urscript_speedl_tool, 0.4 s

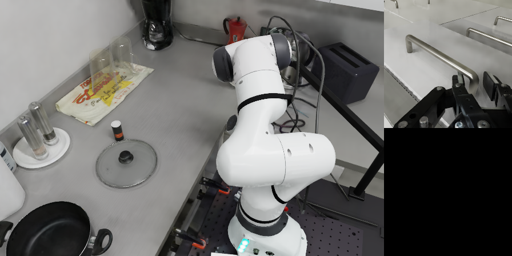R 393 1081 873, 70 72 1, -70 67 25, 32. Camera 984, 0 71 71, 100 0 0

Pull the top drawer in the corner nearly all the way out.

speedl(in_tool([0.032, 0.004, -0.012, -0.04, 0.20, -0.05]), a=5)
rq_move(162)
